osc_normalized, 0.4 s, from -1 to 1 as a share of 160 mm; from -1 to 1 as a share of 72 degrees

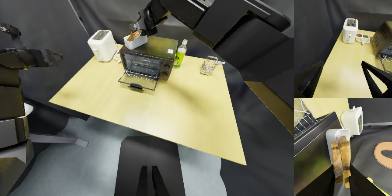R 770 55 283, 59 50 -64, 49 42 77, 26. L 598 493 247, 87 -2 -50, -2 -100 0, 99. Base. Camera 218 22 500, 50 0 -87, 0 -100 0

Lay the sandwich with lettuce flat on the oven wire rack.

[-0.009, -0.008, 0.076, -0.001, -0.002, -0.002, 0.60, 0.000, 0.000, 0.000, 0.000, 0.000, 0.000, -1.00, 0.000, 0.000, 0.000]
